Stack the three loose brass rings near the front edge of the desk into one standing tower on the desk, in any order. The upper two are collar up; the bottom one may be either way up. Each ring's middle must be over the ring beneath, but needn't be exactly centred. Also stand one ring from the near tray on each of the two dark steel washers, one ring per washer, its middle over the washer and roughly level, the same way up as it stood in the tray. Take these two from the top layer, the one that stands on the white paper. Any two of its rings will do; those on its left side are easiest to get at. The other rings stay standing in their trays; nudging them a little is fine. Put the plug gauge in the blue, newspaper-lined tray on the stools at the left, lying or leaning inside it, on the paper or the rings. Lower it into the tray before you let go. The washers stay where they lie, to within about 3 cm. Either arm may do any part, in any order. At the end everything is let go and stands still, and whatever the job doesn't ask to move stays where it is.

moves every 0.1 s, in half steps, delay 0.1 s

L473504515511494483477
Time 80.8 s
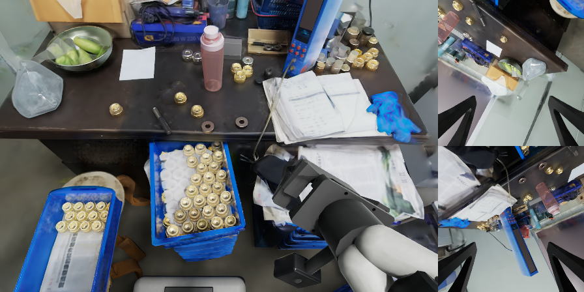C558 R536583289500563577413462532089e570610197 L405581289500563578417544465090e373610194

L446504531521488466477
L417516552529482442489
L408518568537480425500e544578486
L418526574535482416500e537572501
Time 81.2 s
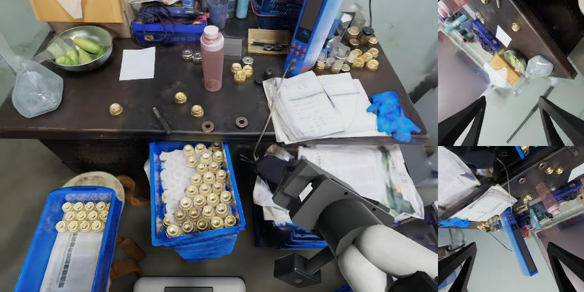C558 R536583289500563577413462532089e570610197 L394583298510548587437571468066e377617191

L438512574534486413500
L456516580529488413500
L467528586523490411500
L483532591517492409500
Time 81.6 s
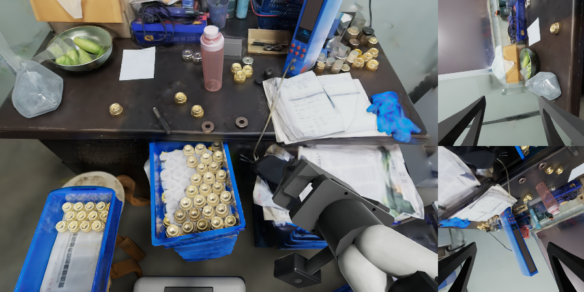C558 R536583289500563577413462532089e570610197 L384589315523518596497598482066e381627193

L500532596512494409500
L522538603506492414500
L536540608502488416500
L550544606493488427500
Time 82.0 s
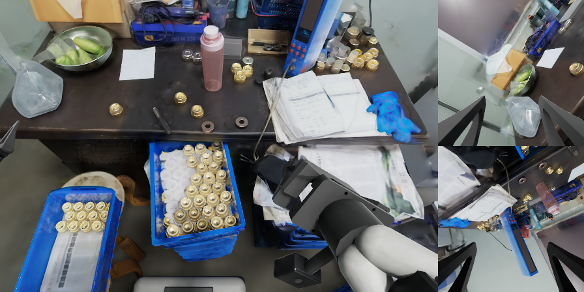C558 R536583289500563577413462532089e570610197 L386600335522497598560579489066e379630204

L556540601489490436500
L557540597480490444500e504494606
L559548593472490448500e523500608
L566550588459496458500
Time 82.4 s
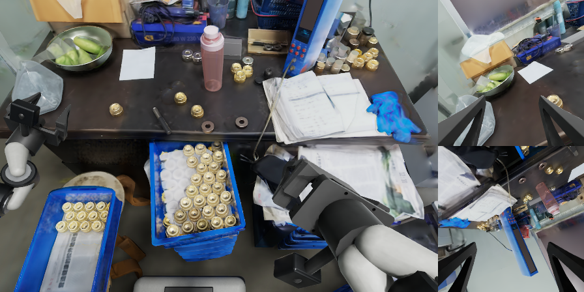C558 R536583289500563577413462532089e570610197 L400613355515503599590541485066e379630225

L571558585449504461500
L558560569438512473500
L549566558427520480500
L528548539453516489500
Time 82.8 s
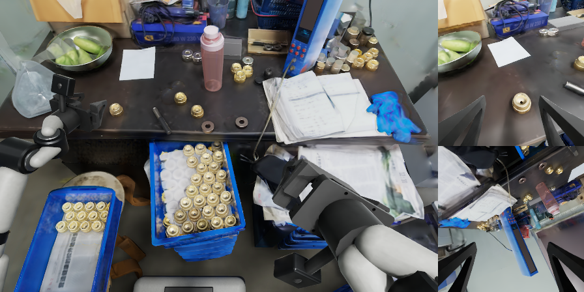C558 R536583289500563577413462532089e570610197 L412630370524541588595509470066e385626245

L515528527481508495500
L510524510491504498500
L502516504
Le508508503
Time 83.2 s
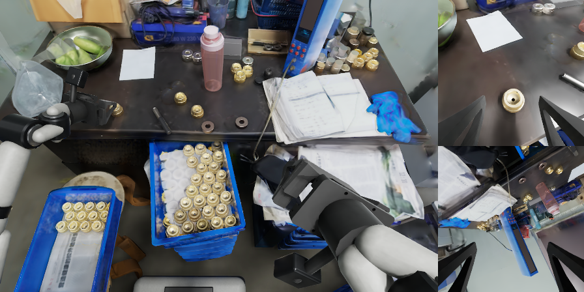C558 R536583289500563577413462532089e570610197 L415637374530554579593500464066e387619254

Le508508503
hold
hold
hold
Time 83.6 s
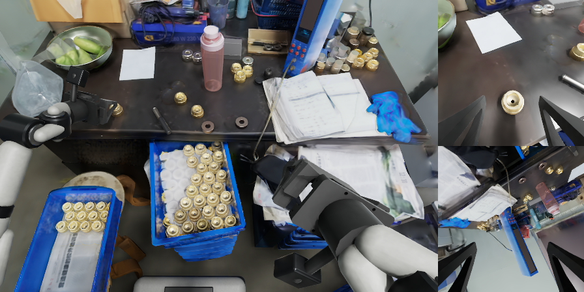C558 R536583289500563577413462532089e570610197 L415636374530554579593500464066e388620255

L502518507500500500490
L506534515500500500490
L508556516500500500496
L512562514
L508552509
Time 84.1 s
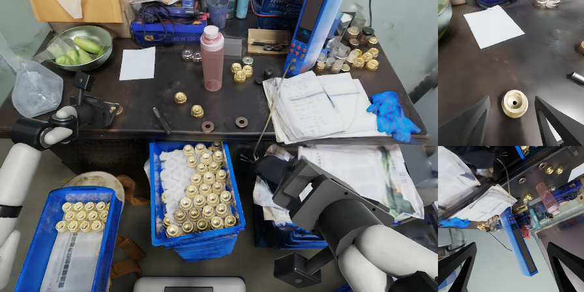C558 R536583289500563577413462532089e570610197 L415644377530554579594500465056e390621255

L503544502
L503520502
L502508501
hold
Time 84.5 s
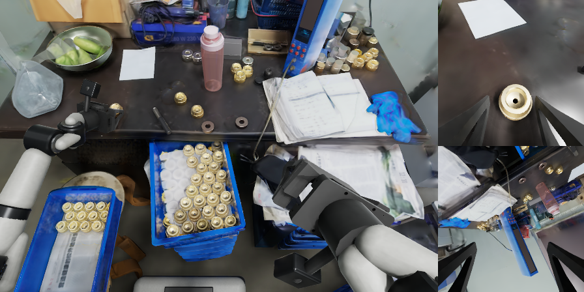C558 R536583289500563577413462532089e570610197 L416650377530554579594500465056e391623255

hold
hold
hold
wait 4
L501500498500500500462
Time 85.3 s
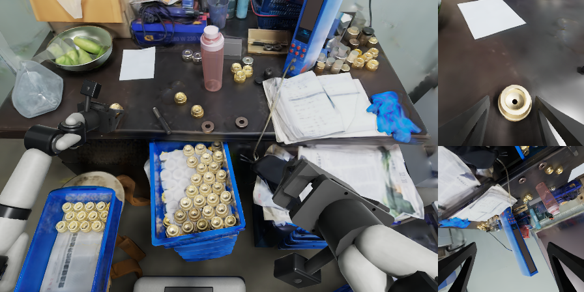C558 R536583289500563577413462532089e570610197 L416650378530554579593500464056e391623255

L501500498500500500462
L500500500500498500477
L500500500500498500479
L503500500500500500479
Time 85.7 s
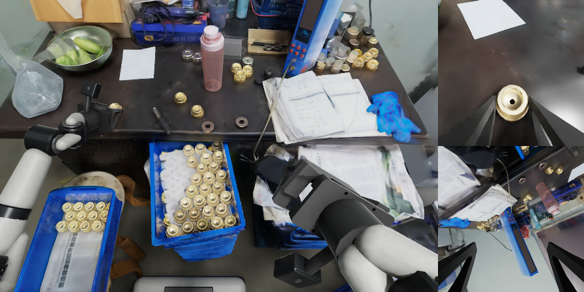C558 R536583289500563577413462532089e570610197 L416650378530554579593500464040e391623255

L500500500500500500479
L500484500
L501466498
L534448501
L565432507
L603424514506502499490
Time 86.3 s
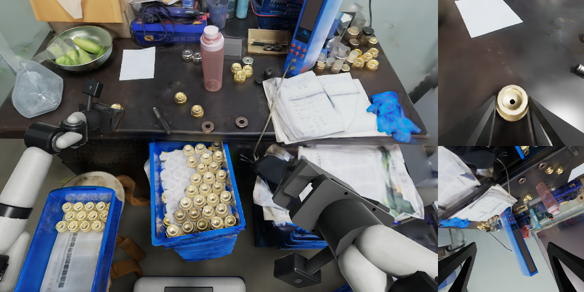C558 R536583289500563577413462532089e570610197 L419648376528556578594500466040e393623256

L629432513505504496490
L633448511
L630456511
L623470514e592512535
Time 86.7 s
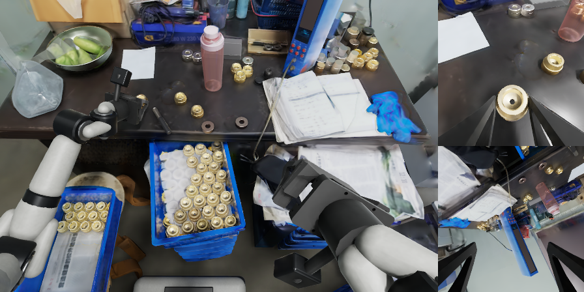C558 R536584289500563577413462532089e570610197 L443639378530555578594499465040e404624263

L611482520e596512529
L582502515
L551516512
L513506513
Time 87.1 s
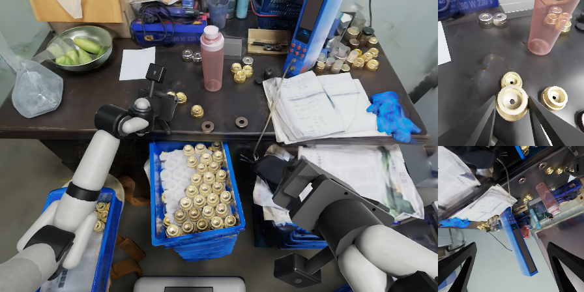C558 R536584289500563577413462532089e570610197 L464639380532555577593499463040e419626268

L498494509
L500484507e509502502
L500482507
L502484504
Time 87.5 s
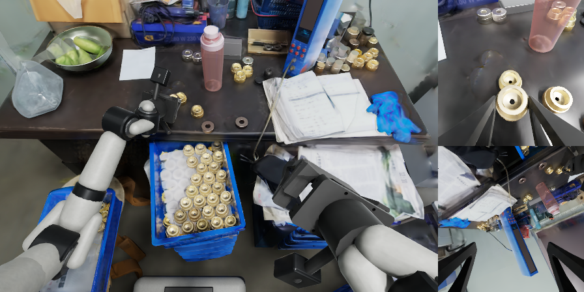C558 R536584289500563577413462532089e570610197 L464642381530555578593500464040e420626268

L499484504
L496486505
L498490503
L502492501
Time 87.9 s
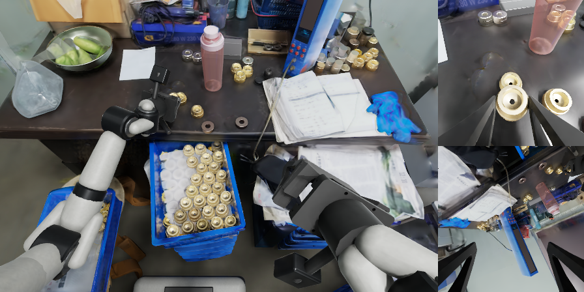C558 R536584289500563577413462532089e570610197 L464641381530555578594500465040e421626268

hold
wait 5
L502502517
L507504533
L510510543
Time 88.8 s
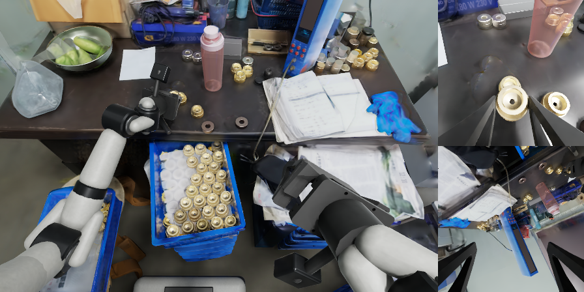C558 R536584289500563577413462532089e570610197 L465640383530554578593499464040e422625269

L513516543
L510520530e529486512
L506520515e520500503
L505516504
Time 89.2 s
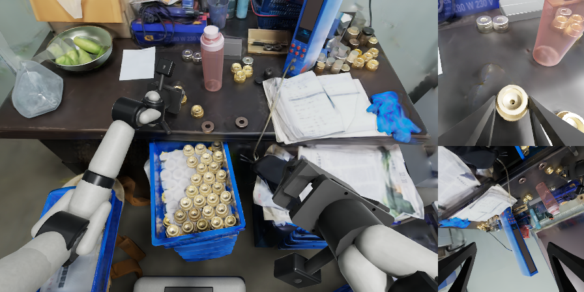C558 R536584289500563577413462532089e570610197 L466642390530554579593500464040e426620273

L501516498
L497514498
L497514498
L497516498
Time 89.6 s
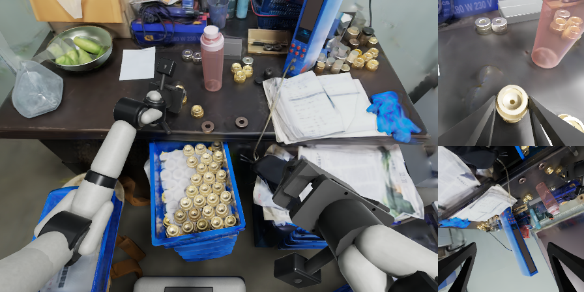C558 R536584289500563577413462532089e570610197 L467642391530554579593499464040e427621273

L497514498
L498510499
L498506499
hold
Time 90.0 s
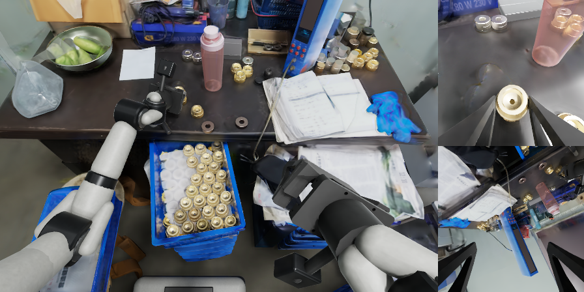C558 R536584289500563577413462532089e570610197 L467644391530554579593499464040e427621273

hold
hold
L500502500500498500531
L500502500500500500531
L500500500500500500525
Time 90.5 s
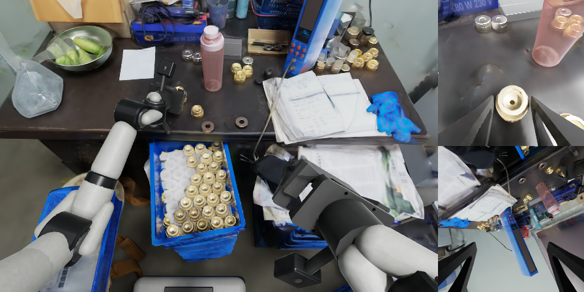C558 R536584289500563577413462532089e570610197 L467643391530554579593499464055e427621273

L498502499500500500506
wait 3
L500486500
L500470500
L501454478497514500500
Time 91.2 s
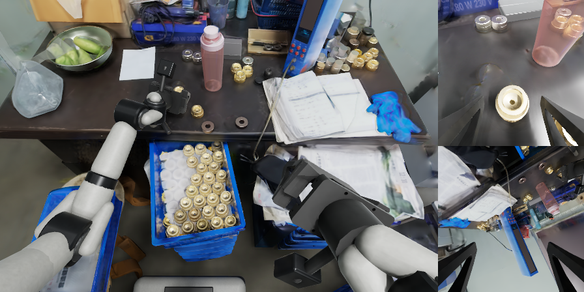C558 R536584289500563577413462532089e570610197 L467643390530554579593499464070e426621273

L499446459496528502500
L508454443495544506500
L523470434490554510500
L542490442490552510500
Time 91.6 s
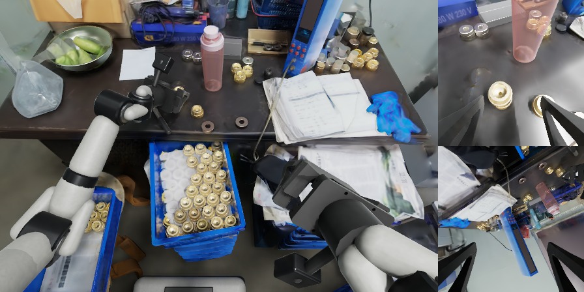C558 R536584289500563577413462532089e570610197 L470634381547557567582499443070e418618273

L551500453494546508500
L545520474498526503500
L521534496499506502500
L503528502
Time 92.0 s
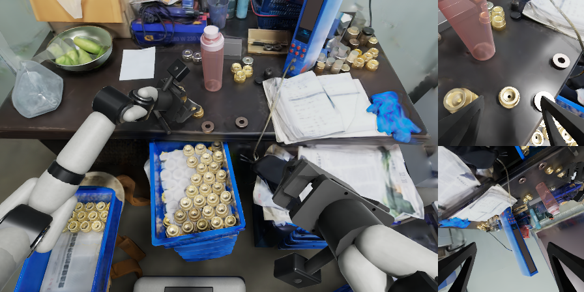C558 R536584289500563577413462532089e570610197 L479635373560561551565500424070e412612274

L506512499
L507500500
L504498501
hold
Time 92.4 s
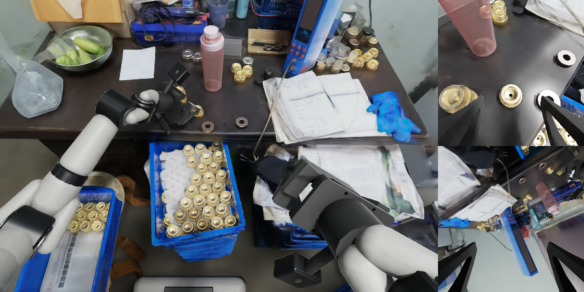C558 R536584289500563577413462532089e570610197 L479638374560562551565499424070e412613274

hold
L508516509500500500486
L515530517500500500486
L519548512499500502494
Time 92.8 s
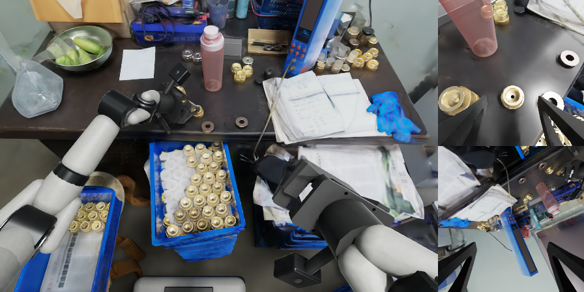C558 R536584289500563577413462532089e570610197 L480640375559562551566500425059e413613274

L520552510
L515546507
L507540500
L504518498
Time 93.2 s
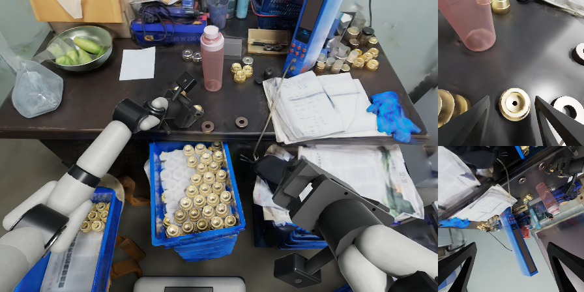C558 R536584289500563577413462532089e570610197 L482649378559562552566500425056e417614275

L505506496
L506500499
L506500499
hold
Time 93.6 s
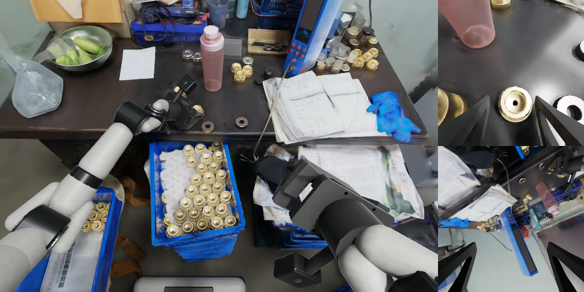C558 R536584289500563577413462532089e570610197 L482651378559562552566500425056e418615274

hold
hold
L501500498500502500463
L501500498500502500463
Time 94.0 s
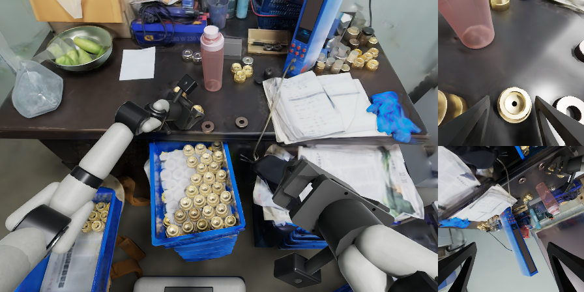C558 R536584289500563577413462532089e570610197 L482651378559562552566500425049e418615274

L498500499500500500477
L498500499500500500480
L498500499500500500480
L500500500500500500480
L497482500500498500490
L499462502500496500490
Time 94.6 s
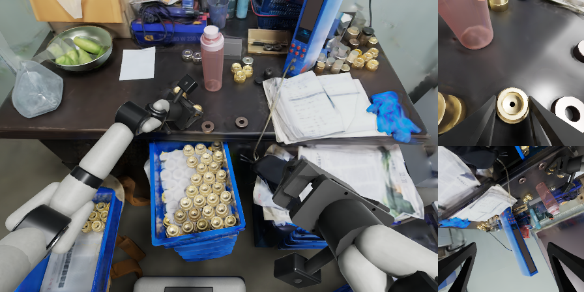C558 R536584289500563577413462532089e570610197 L483651377559562551565500424039e418615274

L475428506501476498490
L452396513504456498490
L426392521507450498490
L418416518502450497490
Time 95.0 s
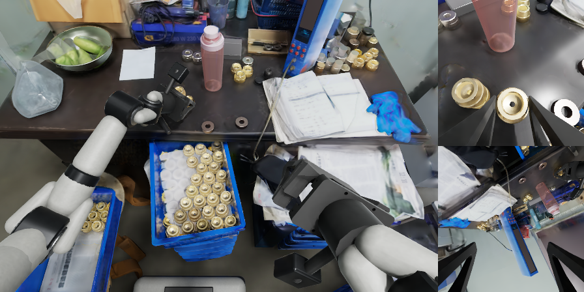C558 R536584289500563577413462532089e570610197 L474638379546563563580501440039e418616274

L442468516500470497490
L471500518500492497490
L491506511
L491498506
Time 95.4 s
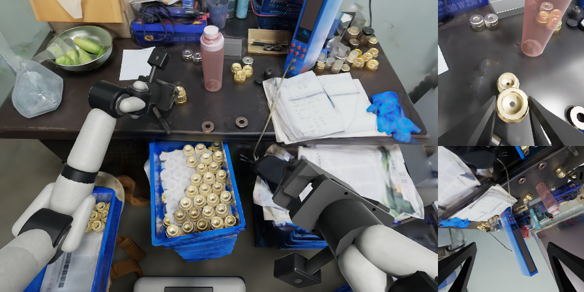C558 R536584289500563577413462532089e570610197 L464633381535563569589499455039e420618274

L499484504
L501484506
L501482506
L499484504
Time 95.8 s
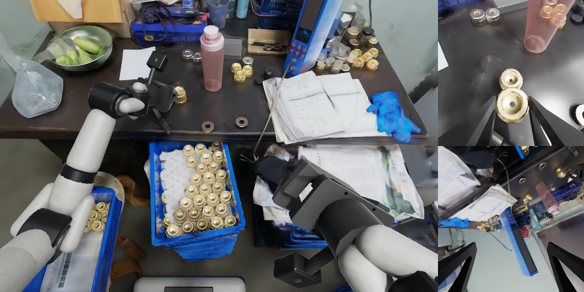C558 R536584289500563577413462532089e570610197 L463634382535564569590499456039e419617274

L502488504
L502492501
L502494501
hold
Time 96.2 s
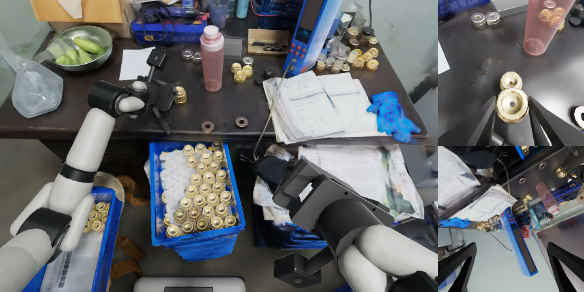C558 R536584289500563577413462532089e570610197 L463633382535563569589500455039e419617274

hold
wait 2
L504500511
L510500520
L516504532
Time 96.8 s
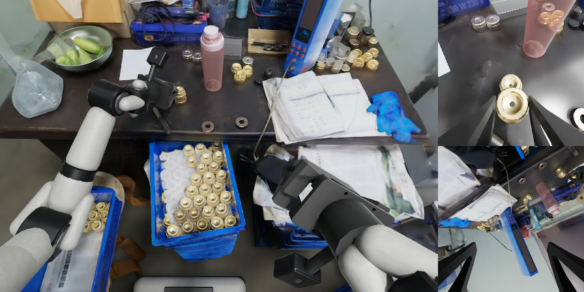C558 R536584289500563577413462532089e570610197 L464632383535563570589500455039e420616275

L518508536
L516512532
L513516525
L507518513
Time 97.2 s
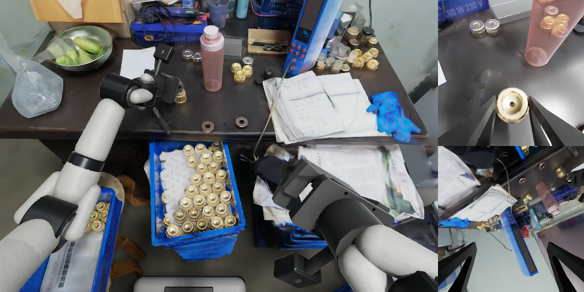C558 R536584289500563577413462532089e570610197 L467634390535562570589500455039e424611278

L504518505
L500510503
L501508498
L498506499
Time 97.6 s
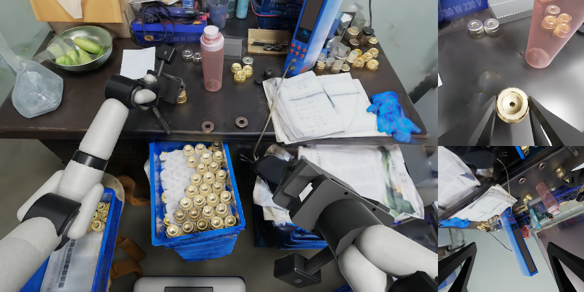C558 R536584289500563577413462532089e570610197 L468636391535562570589500455039e426610279

L498508499
L498508499
L498508499
L498506499
L498506499
L500506500
L500504500
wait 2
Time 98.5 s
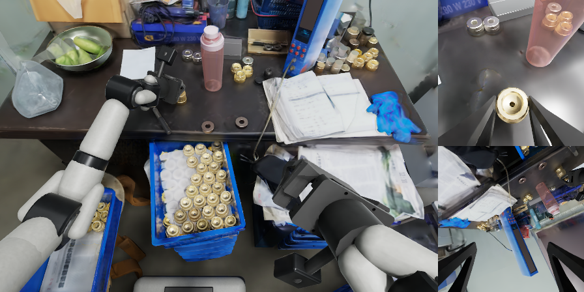C558 R536584289500563577413462532089e570610197 L467637391535563569589500455039e426610279

hold
L500500500500500500532
L500500500500500500532
L500500500500500500525
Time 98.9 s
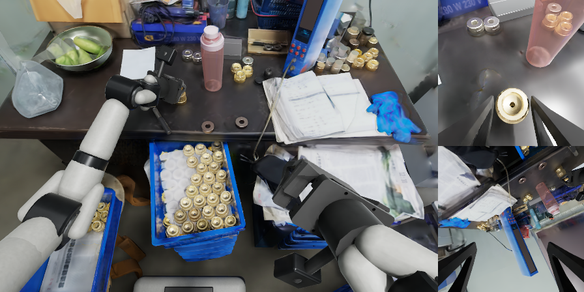C558 R536584289500563577413462532089e570610197 L467637391535563569589499455055e426610279

L500500500500500500506
hold
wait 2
L500482497
L498466496
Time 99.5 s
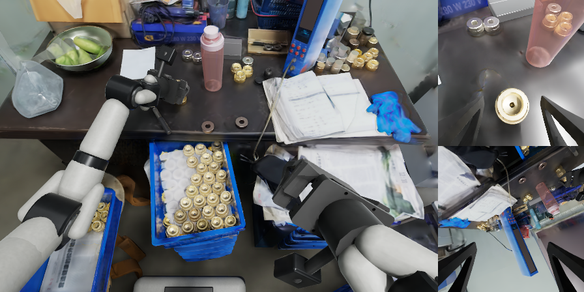C558 R536584289500563577413462532089e570610197 L468636391535563569589499455070e425610279

L494450462500510500500
L490448427499520502500
L490492394496532505500
L497540372492540507500
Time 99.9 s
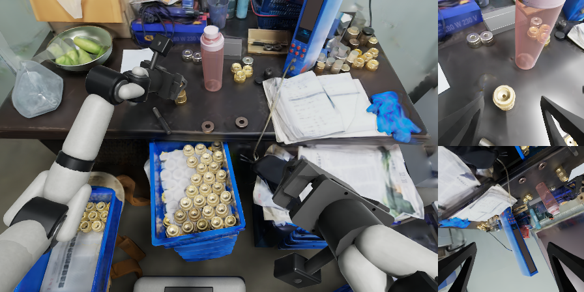C558 R536584289500563577413462532089e570610197 L468623382543560567584500446070e418611276

L500576369490544507500
L501584377491546508500
L506592384492550507500
L510596389492552507500
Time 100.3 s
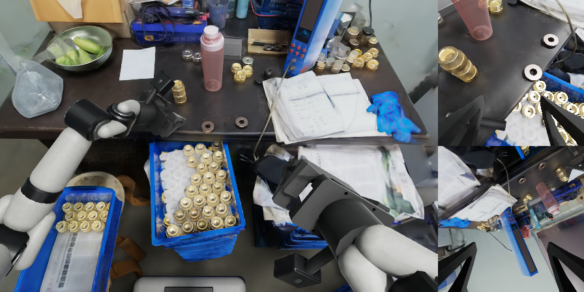C558 R536584289500563577413462532089e570610197 L471635357560565547561501421070e399617265

L507606399494546508500
L506608406497542508500
L513610414497536508500
L516610424495530506500
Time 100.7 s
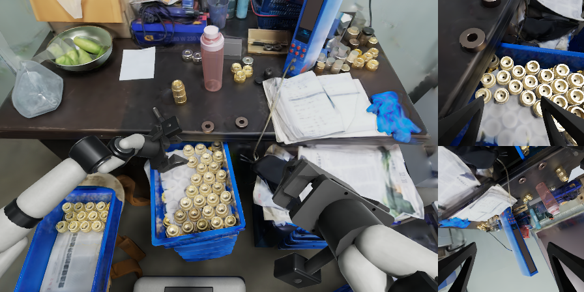C558 R536584289500563577413462532089e570610197 L475654337570568524532501405070e389616257

L512588451496518502500e505534476
L505572474496504502500e510536480
L504538488
L505510494
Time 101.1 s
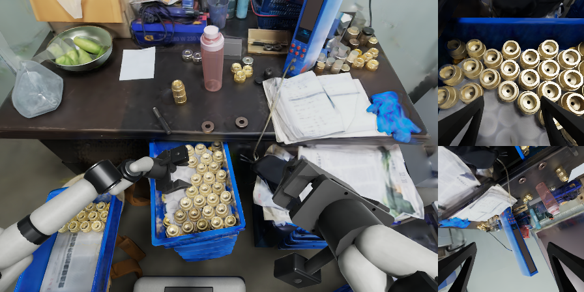C558 R536584289500563577413462532089e570610197 L478669328570569515521500402070e389621253

L501504498
L501504498
hold
L501504498
L501504498
L501504498
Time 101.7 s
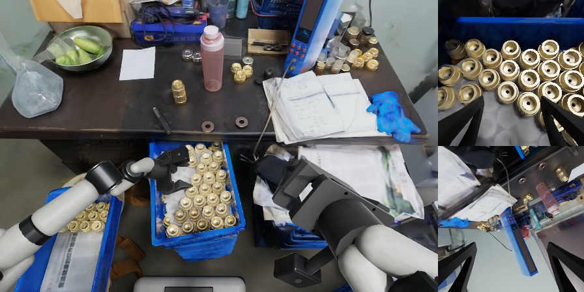C558 R536584289500563577413462532089e570610197 L478670328571569515521500402070e389621253

hold
hold
hold
L499492502500488500474
L500482503500474500474
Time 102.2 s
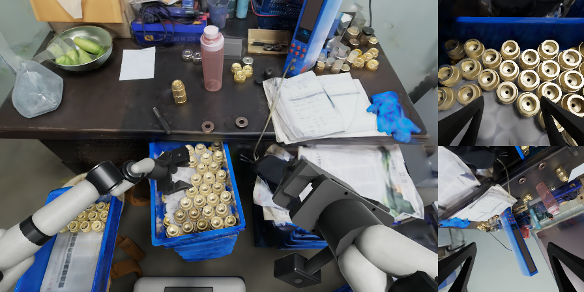C558 R536584289500563577413462532089e570610197 L478670329570570517523500403064e390622252

L510484497498456499487
L512492504500442497500
L520508497498448496500
L521518496496458495500
